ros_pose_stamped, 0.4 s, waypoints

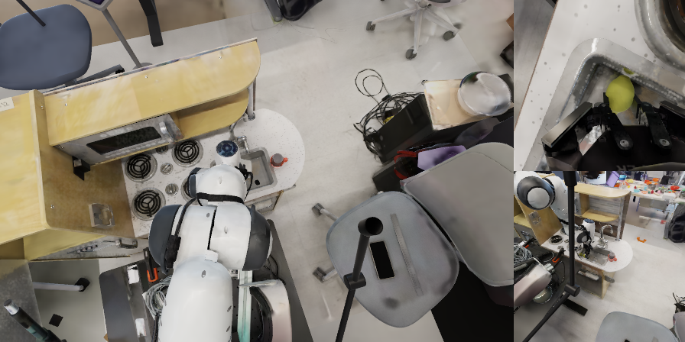R 555 -161 -48, -9 10 -99, 88 48 -3, 35. Camera 254 -196 1070, 28 -8 -96, -27 -96 0
pose: {position: {x: 0.5553, y: -0.1612, z: -0.0481}, orientation: {x: -0.511, y: -0.857, z: -0.022, w: 0.064}}
gripper: {position: 0.0354}

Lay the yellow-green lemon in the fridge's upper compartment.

pose: {position: {x: 0.5533, y: -0.1607, z: -0.0471}, orientation: {x: -0.510, y: -0.858, z: -0.024, w: 0.064}}
gripper: {position: 0.0199}
